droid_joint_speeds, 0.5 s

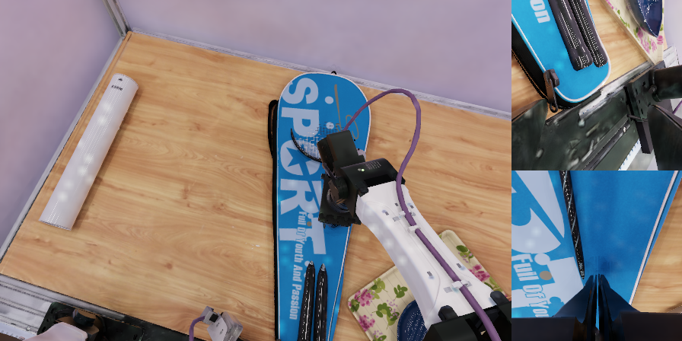R joints 30 121 94 -56 7 24, 350 -109 47, 18 -4 -98, 9 -99 6, 0. L joints -97 100 18 62 -44 -69, 51 -62 61, 61 -75 -26, -32 -53 79, 87. Camera 145 6 745, 36 10 -93, 28 -96 0

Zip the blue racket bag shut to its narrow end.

[0.00, -0.07, 0.09, -0.16, 0.11, 0.00, 1.00, 0.02, -0.53, -0.17, -0.31, -0.01, 0.01, 0.01]
